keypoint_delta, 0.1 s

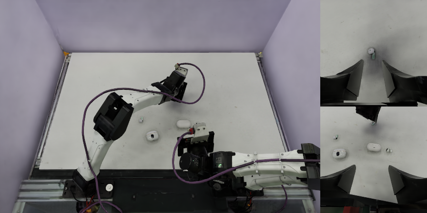R 118 819 339, -15 35 92, 99 -2 17, 80. L 69 902 612, 27 71 65, 92 0 -38, 44. Camera 949, -1 86 52, 100 1 0

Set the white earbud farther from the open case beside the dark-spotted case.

R499500499496503498504501501 L506507512489502503496502495
